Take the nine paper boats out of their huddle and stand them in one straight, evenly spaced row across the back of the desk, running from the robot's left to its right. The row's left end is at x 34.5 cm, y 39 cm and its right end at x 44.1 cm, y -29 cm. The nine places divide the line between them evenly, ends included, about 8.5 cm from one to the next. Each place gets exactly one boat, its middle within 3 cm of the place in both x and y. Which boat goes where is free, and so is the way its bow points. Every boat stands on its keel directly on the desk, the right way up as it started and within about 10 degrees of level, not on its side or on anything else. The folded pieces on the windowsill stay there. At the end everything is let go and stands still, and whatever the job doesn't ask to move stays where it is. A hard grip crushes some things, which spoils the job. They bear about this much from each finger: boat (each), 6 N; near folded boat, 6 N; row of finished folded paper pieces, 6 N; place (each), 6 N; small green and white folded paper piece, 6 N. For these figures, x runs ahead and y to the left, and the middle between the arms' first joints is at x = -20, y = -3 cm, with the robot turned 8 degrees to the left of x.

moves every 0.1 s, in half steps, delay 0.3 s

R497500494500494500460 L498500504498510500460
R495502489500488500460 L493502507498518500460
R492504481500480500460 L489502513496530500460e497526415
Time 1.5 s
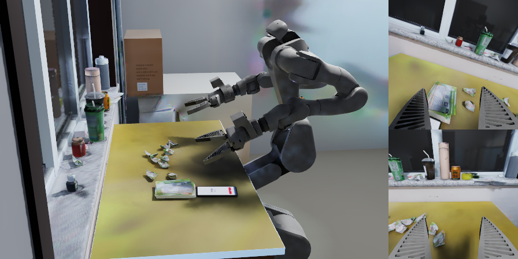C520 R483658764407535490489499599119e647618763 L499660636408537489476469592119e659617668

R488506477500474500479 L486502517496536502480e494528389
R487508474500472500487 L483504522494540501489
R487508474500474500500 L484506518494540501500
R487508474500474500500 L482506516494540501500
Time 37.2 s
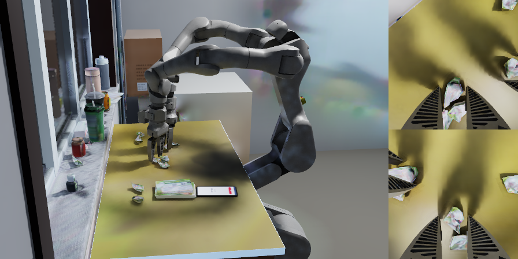C520 R459698739496600498451500587059e503573799 L450697702492600505553500585054e508566660

R498504500500500500482 L501500506500500500484
R496502500500500500482 L502500502500498500484
R498502500500500500492 L502502500500500500493
hold
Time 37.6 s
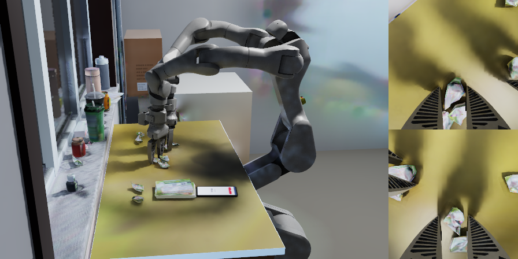C520 R460699739496600498451500587055e502574798 L450699702492600505553500585049e508566661

hold
hold
R500482500 L500482498
R500462500 L500462500
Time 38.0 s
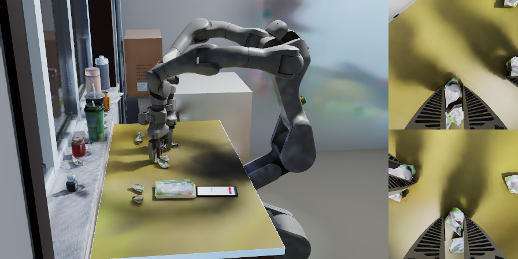C520 R459699739496600498451500587042e502574798 L450699702492600505553500585038e508566661

R500436500 L500438500
R498420500e509472513 L500422502
R496446500e507486509 L498448500
R500482502 L498480502
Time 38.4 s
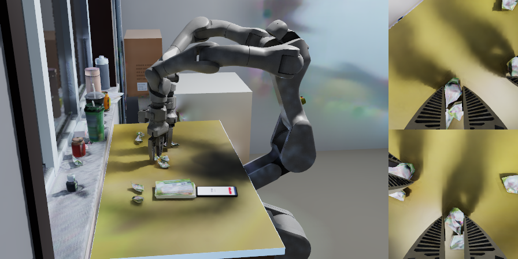C520 R460695739496600498451500587042e503573799 L450695702492600504553500585038e509564661

R502496502 L502496502
R502496500 L504498502
R500496500 L504498502
R500496500 L502498504
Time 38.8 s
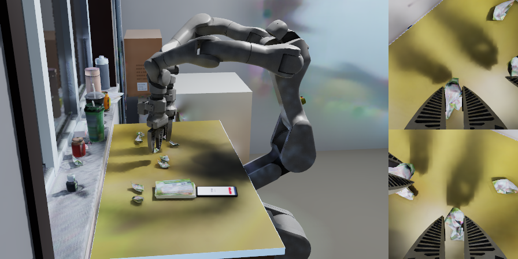C520 R459688739496600498451500587042e504570800 L449687702492600504553501585038e510559660

R500496500
hold
hold
hold
hold
